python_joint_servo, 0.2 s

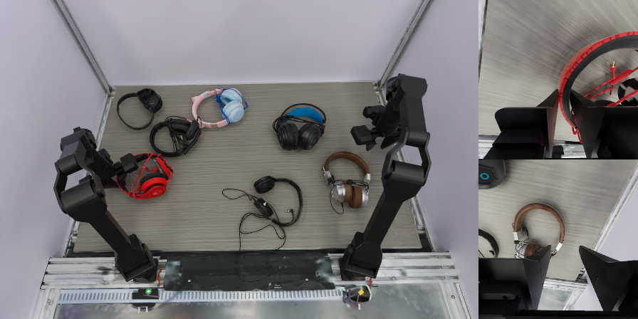R joints -16 118 109 -87 2 -25, 352 -414 139, -12 0 -99, 16 -99 -2, 45. L joints 29 106 69 -59 9 1, 274 429 44, -2 -18 -98, 47 -87 15, 13. Camera -171 9 960, 51 2 -86, 0 -100 -2
right.servo_j([-0.283, 2.061, 1.900, -1.522, 0.029, -0.443])
right.gripper.move(0.045)
left.servo_j([0.508, 1.847, 1.212, -1.038, 0.151, 0.023])
left.gripper.move(0.013)

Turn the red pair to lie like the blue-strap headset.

left.servo_j([0.501, 1.900, 1.282, -1.081, 0.134, 0.196])
left.gripper.move(0.000)
